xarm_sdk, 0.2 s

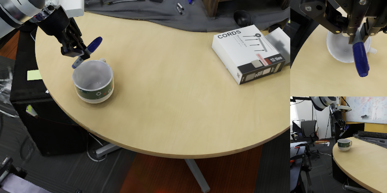R 537 42 175, 21 -37 -91, 87 50 0, 16. Camera 31 -356 814, 55 24 -80, 40 -92 0
arm.set_servo_cartesian([537.3, 42.0, 175.4, -179.8, 24.9, 119.8])
arm.set_gripper_position(156)

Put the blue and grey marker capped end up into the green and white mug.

arm.set_servo_cartesian([540.7, 35.9, 161.7, -179.7, 25.0, 119.9])
arm.set_gripper_position(0)
